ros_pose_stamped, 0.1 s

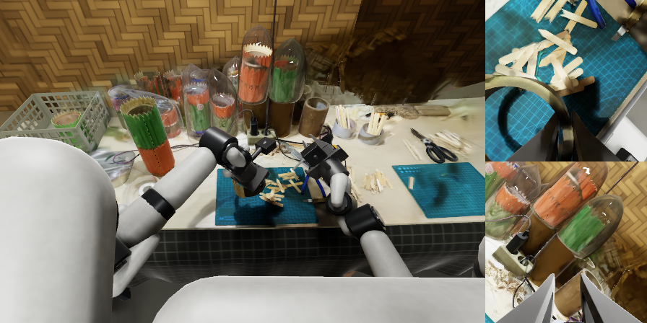R 558 -125 208, 93 36 9, 20 -69 70, 22. L 498 2 91, 23 -47 -85, -71 -68 18, 10. Base. Camera 61 59 630, 70 -1 -71, 0 -100 1
right_pose: {position: {x: 0.5583, y: -0.1253, z: 0.2083}, orientation: {x: 0.570, y: 0.365, z: 0.721, w: 0.149}}
right_gripper: {position: 0.0223}
left_pose: {position: {x: 0.4982, y: 0.0017, z: 0.0911}, orientation: {x: 0.894, y: -0.356, z: 0.204, w: 0.183}}
left_gripper: {position: 0.0101}
base: {forward: 0.0000, left: 0.0000, turn_left: 0.000}

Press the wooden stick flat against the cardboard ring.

right_pose: {position: {x: 0.5584, y: -0.1254, z: 0.2083}, orientation: {x: 0.570, y: 0.364, z: 0.721, w: 0.149}}
right_gripper: {position: 0.0236}
left_pose: {position: {x: 0.4763, y: 0.0059, z: 0.0734}, orientation: {x: 0.884, y: -0.395, z: 0.193, w: 0.157}}
left_gripper: {position: 0.0000}
